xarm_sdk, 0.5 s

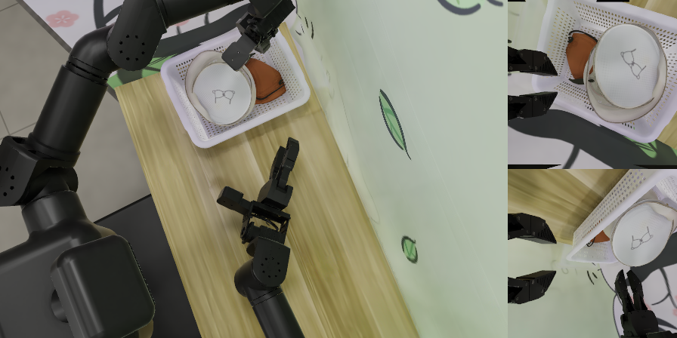R 491 130 157, 63 69 -36, 44 7 89, 48. L 533 414 184, 5 25 -97, -36 91 21, 29. Camera 316 -38 1243, 7 14 -99, 90 -44 0
right.set_servo_cartesian([491.2, 129.9, 156.5, 112.2, -15.2, 131.3])
right.set_gripper_position(380)
left.set_servo_cartesian([532.9, 414.0, 184.1, 167.5, 8.0, -160.1])
left.set_gripper_position(229)

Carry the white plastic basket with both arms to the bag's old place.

right.set_servo_cartesian([491.5, 158.8, 141.2, 116.4, -2.2, 146.5])
right.set_gripper_position(377)
left.set_servo_cartesian([533.7, 426.5, 169.8, 166.8, 8.3, -170.4])
left.set_gripper_position(232)
